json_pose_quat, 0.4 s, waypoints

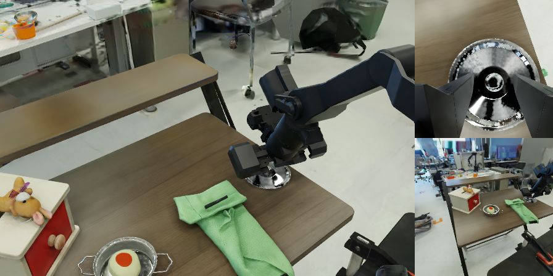R 529 -209 21, 43 -18 -88, -36 -93 1, 39. Camera 133 333 576, 59 -55 -59, -69 -73 0
{"arm": {"position": [0.529, -0.209, 0.021], "rotation": [0.050, 0.954, -0.176, 0.237], "gripper": 0.039}}

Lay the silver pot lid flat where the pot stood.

{"arm": {"position": [0.526, -0.208, 0.053], "rotation": [0.048, 0.954, -0.176, 0.237], "gripper": 0.040}}
